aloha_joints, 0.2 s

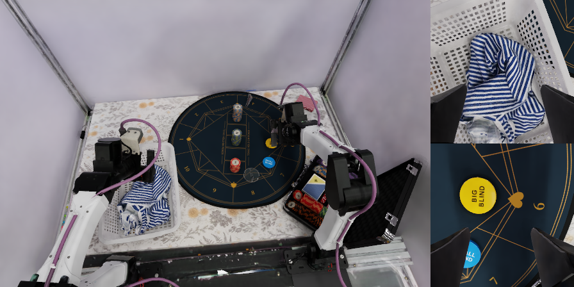R joints 3 105 72 -24 3 5, 432 -285 69, 55 -2 -83, -4 -100 0, 73. L joints -9 67 58 -37 7 4, 306 245 185, 67 -22 -71, -28 -96 3, 88. Camera -101 15 930, 54 -3 -84, -9 -100 -2
[-0.153, 1.169, 1.014, -0.651, 0.125, 0.075, 1.00, 0.060, 1.838, 1.264, -0.424, 0.057, 0.080, 0.83]

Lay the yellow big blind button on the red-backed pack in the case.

[-0.153, 1.169, 1.014, -0.651, 0.125, 0.075, 1.00, 0.099, 1.984, 1.416, -0.415, -0.005, 0.005, 0.82]
